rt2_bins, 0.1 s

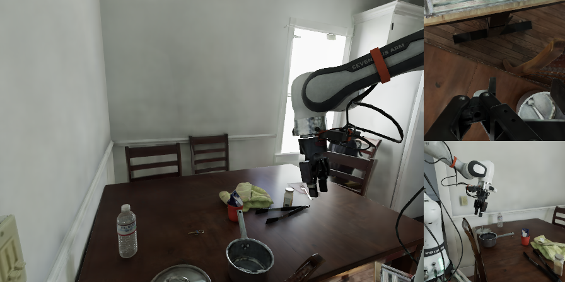R 270 -67 322, -27 11 -96, 19 98 6, 65. Camera 175 569 590, 60 -77 -22, -78 -62 3

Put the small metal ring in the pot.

0 147 131 120 127 125 142 129
